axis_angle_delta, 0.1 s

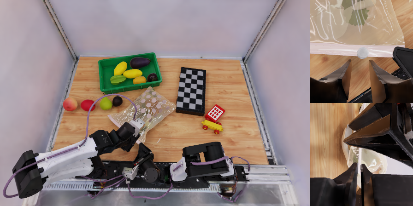R 108 99 71, 73 65 -18, 22 2 97, 4. L 131 147 62, 45 -35 -82, -63 -78 -1, 28. Camera -173 29 959, 51 0 -86, 1 -100 1

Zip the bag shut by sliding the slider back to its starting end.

right position: -0.1 0.1 -0.2; rotation: -0.29 0.43 0.85 1.1; gripper: 0.0
left position: 0.5 -0.7 0.0; rotation: -0.32 -0.05 -0.95 2.0; gripper: 2.8
